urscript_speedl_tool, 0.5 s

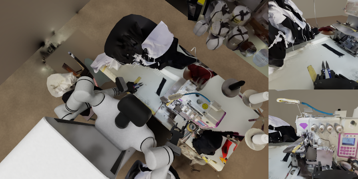R 293 1259 27, 44 34 83, 89 -1 -46, 39. L 15 1320 308, 71 62 33, 43 0 -90, 26. Camera 1375, 0 98 21, 100 0 0

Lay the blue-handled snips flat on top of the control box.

speedl(in_tool([0.000, 0.000, 0.000, 0.00, 0.00, 0.00]), a=5) # right
rq_move(95) # right
speedl(in_tool([0.011, 0.001, -0.001, -0.05, 0.01, 0.03]), a=5) # left
rq_move(221) # left
